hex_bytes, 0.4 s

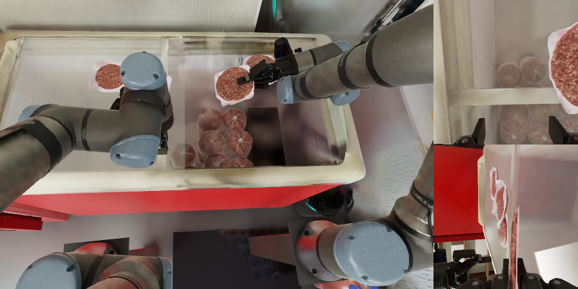R 126 666 467, -94 27 -19, 26 96 6, 11. L -101 682 278, 0 100 1, -5 -1 100, 70. Camera 722, 7 93 36, 100 -7 0

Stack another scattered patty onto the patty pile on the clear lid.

A6E9324A57EE960862DF280080080080080080032D
